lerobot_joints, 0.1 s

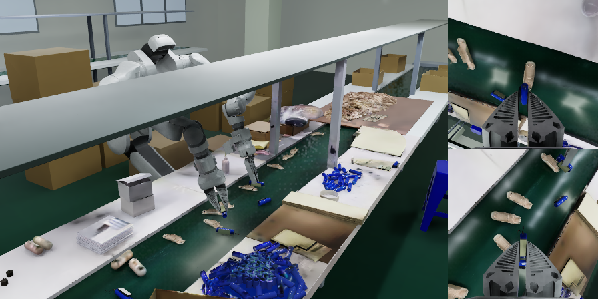R joints 31 -70 -99 -92 -5 16 55, 560 -289 66, 22 24 -95, 76 57 32, 16. L joints -10 42 83 -118 48 4 -78, 519 31 55, 42 -8 -90, -24 95 -20, 24. Camera 1361 -1474 828, -52 78 -34, 83 56 0
{"right_j1.pos": 31.3, "right_j2.pos": -70.2, "right_j3.pos": -98.6, "right_j4.pos": -91.8, "right_j5.pos": -5.2, "right_j6.pos": 16.3, "right_j7.pos": 54.6, "right_grip.pos": 14, "left_j1.pos": -9.9, "left_j2.pos": 42.3, "left_j3.pos": 82.7, "left_j4.pos": -118.2, "left_j5.pos": 48.0, "left_j6.pos": 4.1, "left_j7.pos": -77.6, "left_grip.pos": 20}

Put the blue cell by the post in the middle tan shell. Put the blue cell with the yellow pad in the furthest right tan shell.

{"right_j1.pos": 33.5, "right_j2.pos": -65.2, "right_j3.pos": -99.2, "right_j4.pos": -83.7, "right_j5.pos": -12.0, "right_j6.pos": 32.3, "right_j7.pos": 57.7, "right_grip.pos": 8, "left_j1.pos": -16.8, "left_j2.pos": 31.8, "left_j3.pos": 91.3, "left_j4.pos": -116.2, "left_j5.pos": 47.0, "left_j6.pos": 15.8, "left_j7.pos": -78.4, "left_grip.pos": 8}
